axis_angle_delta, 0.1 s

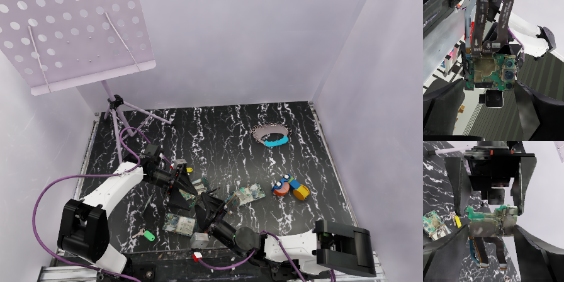R 182 29 208, 63 77 11, 34 -40 85, 60. L 194 56 215, -31 -90 -30, 34 -40 85, 70. Camera -93 -18 974, 56 0 -83, -4 -100 -3

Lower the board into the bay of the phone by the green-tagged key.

right rotation: -0.05 -0.09 0.99 0.2; gripper: 5.4
left position: 0.1 0.1 0.1; rotation: 0.00 0.67 0.74 0.6; gripper: 6.9
